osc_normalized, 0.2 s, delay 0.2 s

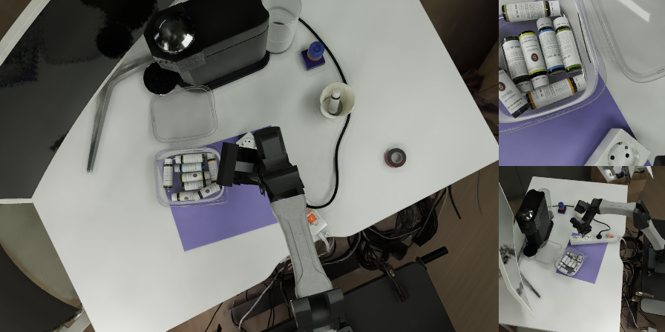R 505 -44 139, 38 40 -83, 82 -57 10, 31. Camera 442 -9 1303, 5 -3 -100, -42 -91 0

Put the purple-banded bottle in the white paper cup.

[-0.034, 0.078, -0.025, -0.022, 0.081, 0.096, 0.15]
